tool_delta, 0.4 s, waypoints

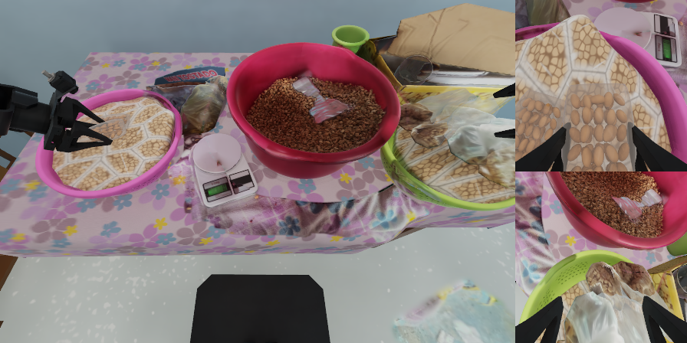R 417 247 262, -56 74 38, 16 -35 92, 70. L -341 362 312, 60 74 29, 45 -1 -90, 49. Base. Camera 529, 1 86 51, 100 -1 0

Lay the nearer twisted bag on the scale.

R500500500501502500501 L505499496501500501495 B500500500
